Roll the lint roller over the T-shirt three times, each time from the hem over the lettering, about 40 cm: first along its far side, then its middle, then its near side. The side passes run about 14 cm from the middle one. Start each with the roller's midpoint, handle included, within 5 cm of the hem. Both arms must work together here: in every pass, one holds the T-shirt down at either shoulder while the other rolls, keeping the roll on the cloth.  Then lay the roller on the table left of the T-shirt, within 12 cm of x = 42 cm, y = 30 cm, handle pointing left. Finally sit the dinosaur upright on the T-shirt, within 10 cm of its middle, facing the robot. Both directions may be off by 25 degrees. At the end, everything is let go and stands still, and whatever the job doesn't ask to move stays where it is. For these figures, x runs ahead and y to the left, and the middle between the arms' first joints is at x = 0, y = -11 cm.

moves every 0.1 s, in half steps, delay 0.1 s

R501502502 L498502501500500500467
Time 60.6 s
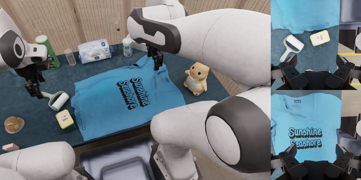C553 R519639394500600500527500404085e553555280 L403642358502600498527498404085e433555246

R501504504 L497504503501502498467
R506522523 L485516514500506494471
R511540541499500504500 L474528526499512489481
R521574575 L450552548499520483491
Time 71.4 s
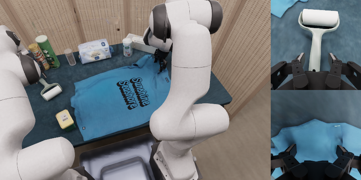C553 R537714459483598494529499404085e538574376 L353705424541585466436500423052e386612350

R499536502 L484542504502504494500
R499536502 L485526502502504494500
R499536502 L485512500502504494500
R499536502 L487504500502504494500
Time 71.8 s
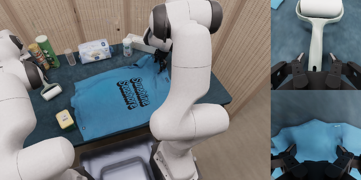C553 R537714459483598494529499404085e538574376 L352711425540585466436500424052e385619351

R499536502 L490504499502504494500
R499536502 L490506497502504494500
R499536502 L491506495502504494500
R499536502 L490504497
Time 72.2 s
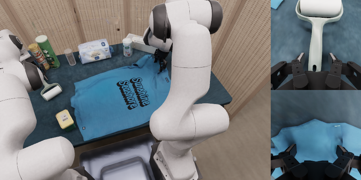C553 R537714459483598494529499404085e538574376 L352711425541584465435500424052e384621350

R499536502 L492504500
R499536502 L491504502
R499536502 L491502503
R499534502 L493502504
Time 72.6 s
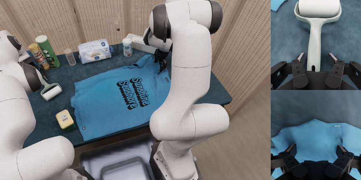C553 R537714459483598494529499404085e538574376 L352711424543583465435502424052e383623350

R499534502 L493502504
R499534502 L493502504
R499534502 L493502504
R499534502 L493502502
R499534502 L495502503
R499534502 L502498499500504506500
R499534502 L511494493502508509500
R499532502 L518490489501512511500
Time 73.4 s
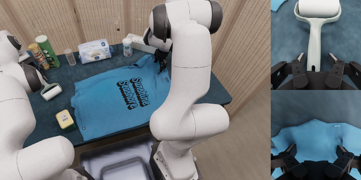C553 R537714459483598494529499404085e538574376 L352711424543583465434502425052e383623350

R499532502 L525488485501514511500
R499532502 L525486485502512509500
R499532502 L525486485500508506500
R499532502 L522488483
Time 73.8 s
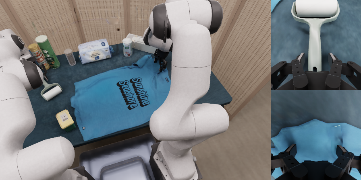C553 R537714459483598494529499404085e538574376 L353711424538585463430500429052e385619351

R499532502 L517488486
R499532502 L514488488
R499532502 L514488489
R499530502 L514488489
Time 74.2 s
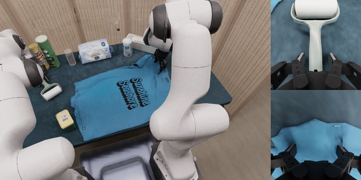C553 R537714459483598494529499404085e538574376 L353711424536586463429500430052e387616351

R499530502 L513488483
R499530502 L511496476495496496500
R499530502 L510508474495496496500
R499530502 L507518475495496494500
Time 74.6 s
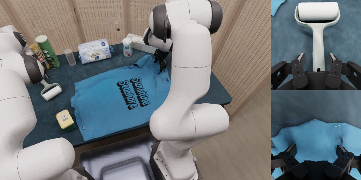C553 R537714459483598494529499404085e538574376 L354707425534587464428499431052e389611351

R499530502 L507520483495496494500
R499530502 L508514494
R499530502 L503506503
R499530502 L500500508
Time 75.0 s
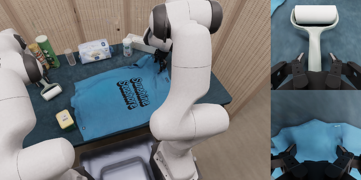C553 R537714459483598494529499404085e538574376 L355709421536585462429498430052e389610351

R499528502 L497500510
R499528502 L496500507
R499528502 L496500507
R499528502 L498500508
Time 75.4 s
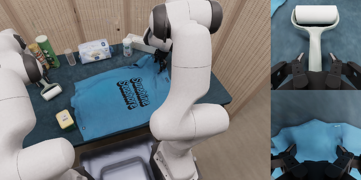C553 R537714459483598494529499404085e538574376 L355709421536585462429499429052e389610351

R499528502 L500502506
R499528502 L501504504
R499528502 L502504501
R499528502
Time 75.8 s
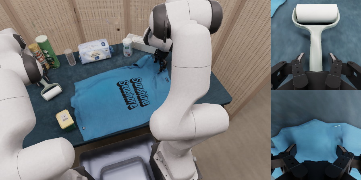C553 R537714459483598494529499404085e538574376 L355709422536586463429499429052e388610351

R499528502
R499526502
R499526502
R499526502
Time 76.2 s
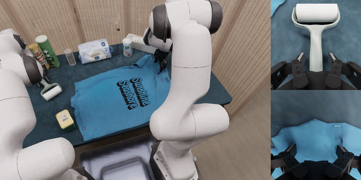C553 R537714459483598494529499404085e538574376 L355710422537585463429499430052e388612351

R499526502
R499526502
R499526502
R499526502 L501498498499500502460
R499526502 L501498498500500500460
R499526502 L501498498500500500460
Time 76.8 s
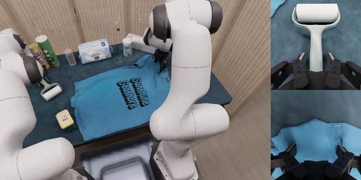C553 R537714459483598494529499404085e538574376 L355709422537585463429499429043e388612351

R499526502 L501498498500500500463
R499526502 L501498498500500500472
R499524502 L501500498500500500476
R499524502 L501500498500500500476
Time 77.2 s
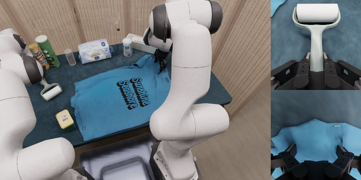C553 R537714459483598494529499404085e538574376 L355709422537585463429499429024e388611351

R499524502 L501500498500500500476
R499524502
R499524502
R499524502
R499524502
R499524502 L499498498
R499524502 L499496498
R499524502 L493482489502490507490
R499524502 L486466483503480511490
R499524502 L482438470504462520490
R499524502 L482412457507448525490
R499522502 L510404451508436529490
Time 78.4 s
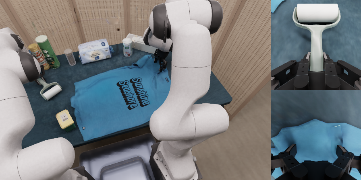C553 R537714459483598494529499404085e538574376 L352706421535588467438496422024e389603348

R499522502 L540402449509430532490
R499522502 L585418452509428532490
R499522502 L618432456509428532490
R499522502 L640444456511426534490
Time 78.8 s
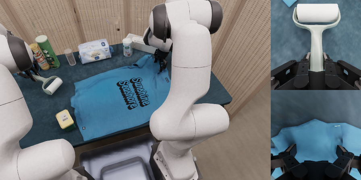C553 R537714459483598494529499404085e538574376 L357692418527595484473491404024e399579339

R499522502 L647448456511426534490
R499522502 L648452458511426533490
R499522502 L642454459511430533490
R499522502 L609472464510442528490
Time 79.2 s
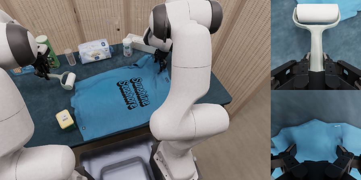C553 R537714459483598494529499404085e538574376 L377688416516598494506493400024e412565329

R499522502 L581490472510456524490
R499522502 L540508478508472515490
R499522502 L508522488505482510490
R499522502 L487518494504490507490
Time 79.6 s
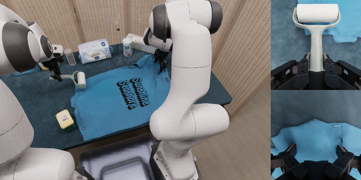C553 R537714459483598494529499404085e538574376 L392687412507600499528497404024e419558320

R499522502 L479510502505494506490
R499522502 L481502509505496506490
R499522502 L484498512505498506490
R499522502 L486496512505498506490
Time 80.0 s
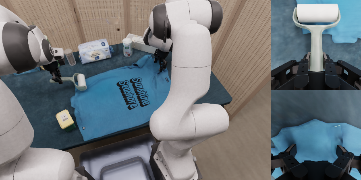C553 R537714459483598494529499404085e538574376 L392689410507600499530497405024e419558320

R499522502 L486496512
R499522502 L489498509
R499522502 L494500507
R499522502 L496500505
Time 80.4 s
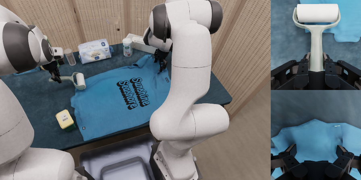C553 R537714459483598494529499404085e538574376 L391689412505600501531500405024e420558320

R499522502
R499522502
R499520502
R499520502
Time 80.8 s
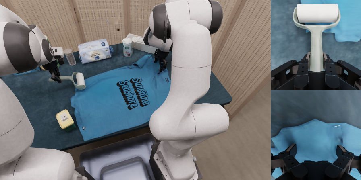C553 R537714459483598494529499404085e538574376 L390689412504600501531500405024e420558320

R499520502
R499522502
R499522502
R499522502
R499522502
R499522502 L499500502
R499522502 L499502502
R499522502 L499512504
R499522502 L497520503
R499522502 L499534504499502498490
R499522502 L501544504
R499522502 L521544513
R499522502 L540540520502502494490
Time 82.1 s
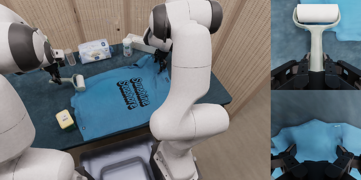C553 R537714459483598494529499404085e538574376 L390694412503600500531499405024e420560323

R499522502 L574528530502502494490
R499522502 L600522536502502494490
R499522502 L622518540
R499522502 L634516542
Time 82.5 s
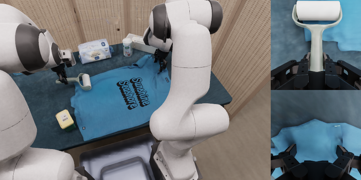C553 R537714459483598494529499404085e538574376 L399696416504600501530500404024e422562326

R499522502 L636514542
R499522502 L633512544
R499522502 L629512543
R499522502 L625512543
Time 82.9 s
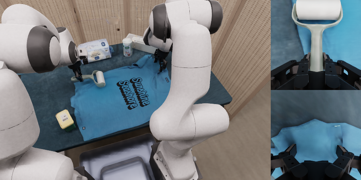C553 R537714459483598494529499404085e538574376 L420697422505600502529500404024e429563328

R499522502 L623510543
R499522502 L623510543
R499522502 L623508543
R499522502 L625508543
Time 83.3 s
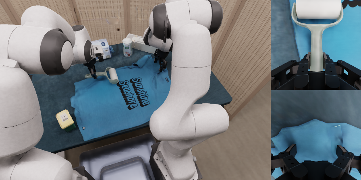C553 R537714459483598494529499404085e538574376 L440698428505600503530501405024e435567331

R499522502 L625508543
R499522502 L625508543
R499522502 L624508545
R499522502 L624508545
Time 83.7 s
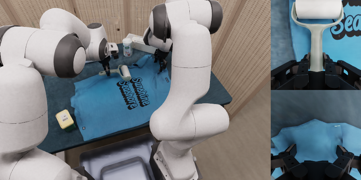C553 R537714459483598494529499404085e538574376 L459698434506600503530501405024e442571335

R499522502 L622508547
R499522502 L620508546
R499522502 L603504541
R499522502 L585498536
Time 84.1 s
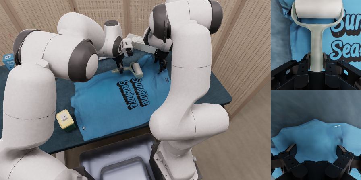C553 R537714459483598494529499404085e538574376 L478699440506600503530501405024e448577338

R499522502 L553476526
R499522502 L528454519
R499522502 L499428504
R499522502 L481410492
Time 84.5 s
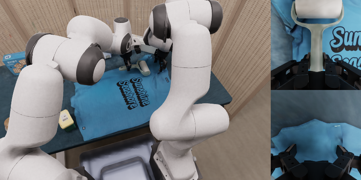C553 R537714459483598494529499404085e538574376 L487696444505600503530501405024e451581339

R499522502 L442416458
R499522502 L409426427493498502490
R499522502 L372450391493498502490
R499522502 L347468363493500502490
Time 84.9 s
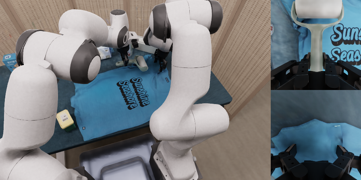C553 R537714459483598494529499404085e538574376 L481687443504600503531502405024e448575336

R499522502 L337478347494502500490
R499522502 L335480340496504501490
R499522502 L337480339498506499490
R499522502 L342478338498506499490
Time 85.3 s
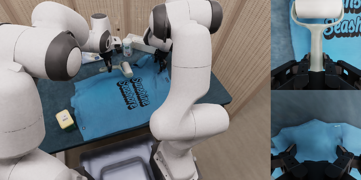C553 R537714459483598494529499404085e538574376 L454686425500600500533500406024e438562324

R499522502 L345478341499506498490
R499522502 L349478342501506498490
R499522502 L350478345501506498490
R499522502 L351480347502506499490
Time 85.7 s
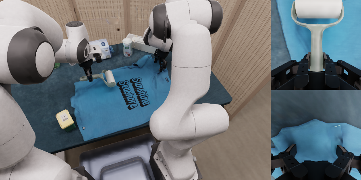C553 R537714459483598494529499404085e538574376 L432685409498600498533499406024e430555313

R499522502 L357482351502506499490
R499524502 L362484355502506499490
R499524502 L387498375503506497490
R499524502 L411512392503506497490
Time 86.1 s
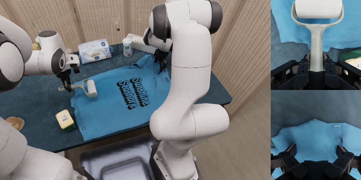C553 R537714459483598494529499404085e538574376 L405684388496600497533499406024e421550300

R499524502 L451528425503506497490
R499524502 L479538450503506497490
R499524502 L500532471503506497490
R499524502 L505522483501506498490
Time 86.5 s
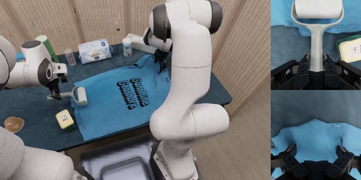C553 R537714459483598494529499404085e538574376 L398688380496600498533500405024e418549295

R499524502 L504514487
R499524502 L503508490
R499524502 L505504491
R499524502 L505504491
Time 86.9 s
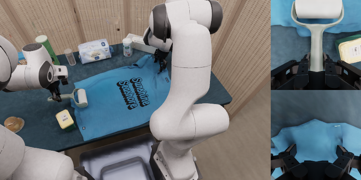C553 R537714459483598494529499404085e538574376 L398689380496600498532499405024e418549296

R499524502 L505504491
R499524502 L505504491
R499524502 L504502493
R499524502 L502500494
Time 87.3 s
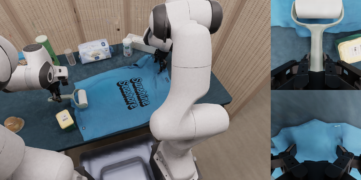C553 R537714459483598494529499404085e538574376 L399690379496600498530499405024e418549296

R499524502
R499524502
R499524502
R499524502 L502496501
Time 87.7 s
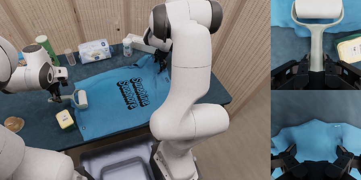C553 R537714459483598494529499404085e538574376 L399690379497600498530499405024e418549296

R499524502 L502496499
R499524502 L502496499
R499524502
R499524502
R499524502
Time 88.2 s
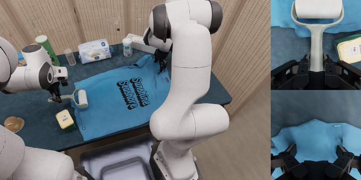C553 R537714459483598494529499404085e538574376 L399690379497600498530499405024e418549296

R499524502
R499524502
R499524502 L500502500
R499524502 L500504500
R499524502 L500512500
R499524502 L499522502
R499524502 L499536502
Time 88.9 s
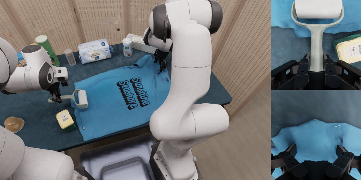C553 R537714459483598494529499404085e538574376 L399690378497600498531499405024e418549296

R499524502 L499550504
R499524502 L510556509499500502490
R499526502 L523556515
R499526502 L557546527
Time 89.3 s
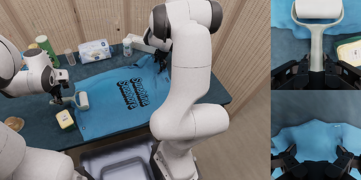C553 R537714459483598494529499404085e538574376 L400694378498600499531500405024e419549299

R499526502 L585536538
R499526502 L611526548
R499526502 L626522554
R499526502 L629522557
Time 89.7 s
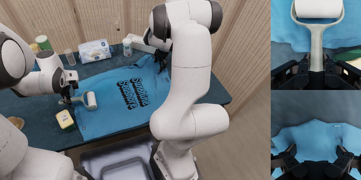C553 R537714459483598494529499404085e538574376 L412697381498600500530500405024e422551304

R499526502 L631522558
R499526502 L628522559
R499526502 L629522557
R499526502 L629522557495496503490
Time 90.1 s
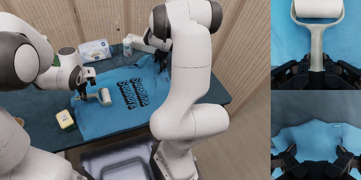C553 R537714459483598494529499404085e538574376 L432698387498600501529502404024e428552308

R499526502 L630522555495496503490
R499526502 L632522556495496503490
R499526502 L632524556495496503490
R499526502 L633524556494496505490
